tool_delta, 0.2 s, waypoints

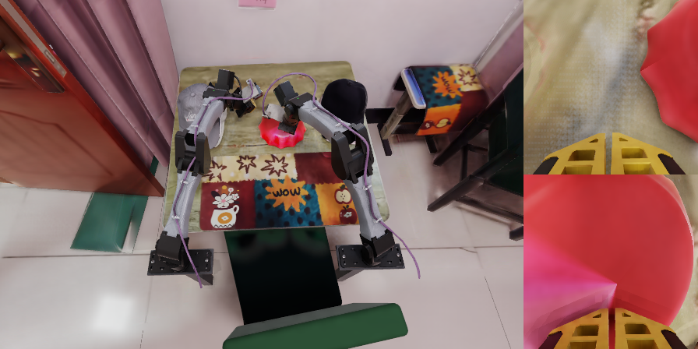R 82 902 691, -7 91 41, 35 -37 86, 0. L -54 903 792, 62 67 41, 41 17 -90, 0. Camera 951, -2 89 46, 100 2 0

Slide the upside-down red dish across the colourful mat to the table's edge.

R509486511504504500500 L488502497496498499500
